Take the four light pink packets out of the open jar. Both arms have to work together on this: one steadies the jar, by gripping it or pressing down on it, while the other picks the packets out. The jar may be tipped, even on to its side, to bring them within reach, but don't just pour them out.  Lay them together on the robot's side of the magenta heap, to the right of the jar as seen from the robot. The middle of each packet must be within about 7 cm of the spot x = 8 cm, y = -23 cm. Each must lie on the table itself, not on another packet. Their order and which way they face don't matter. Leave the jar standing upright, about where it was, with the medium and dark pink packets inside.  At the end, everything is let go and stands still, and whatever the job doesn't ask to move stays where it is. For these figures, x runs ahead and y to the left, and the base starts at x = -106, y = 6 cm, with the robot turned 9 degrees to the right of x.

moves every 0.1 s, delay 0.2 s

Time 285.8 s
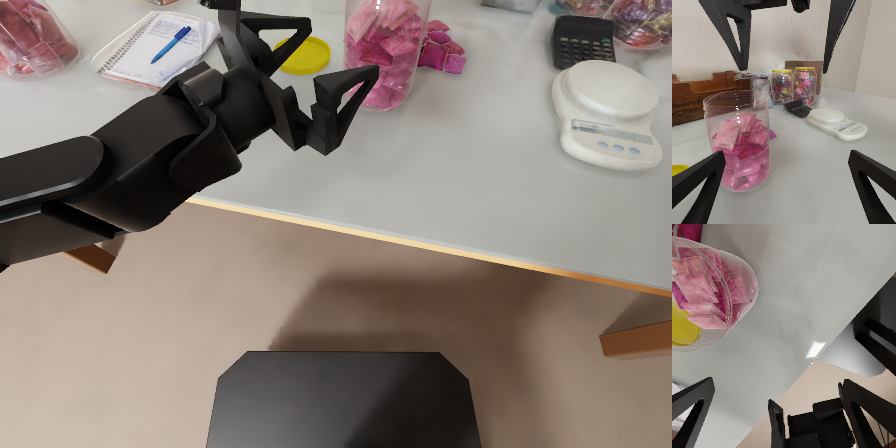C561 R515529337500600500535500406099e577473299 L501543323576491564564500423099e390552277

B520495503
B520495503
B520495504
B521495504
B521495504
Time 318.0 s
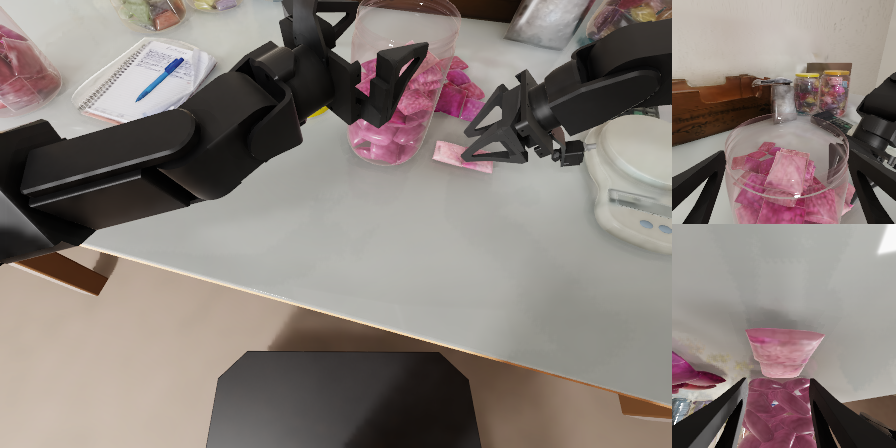C561 R549584330443580518471500404047e629510278 L515544334576490564564500423097e404556291

R503500501
R502500501
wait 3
R500480501
R499459501500499498500
R491439504502495496500
R487433505503492494500
R481435502503491493500
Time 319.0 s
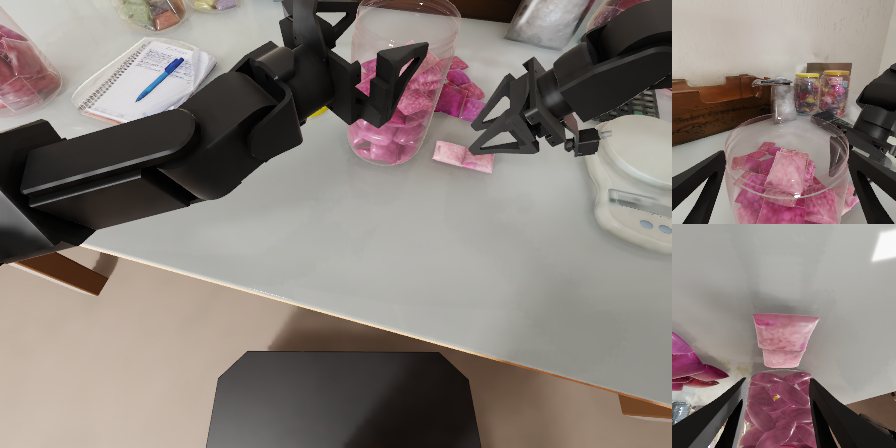C561 R551577330448584515471500404047e628506277 L515544334576490564564500423097e404556291

R478436503503490492500
R475438504503489490500
R475441509503489489500
R476456509503488488494
R480471509504488487494
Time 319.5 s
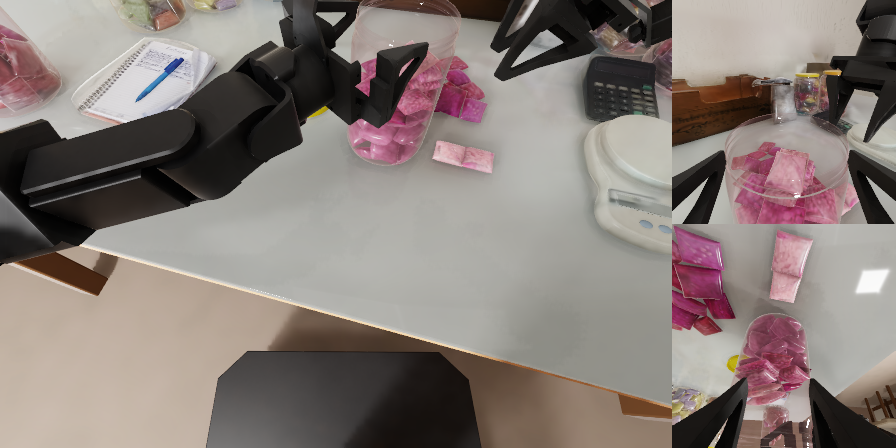C561 R545549331461592509486503401047e621490279 L515544334576490564564500423097e404556291

R482483506501488486500
R481485507501489486500
R478490508502489486500
R478493506501488486500
R479496506501488485500e449474512
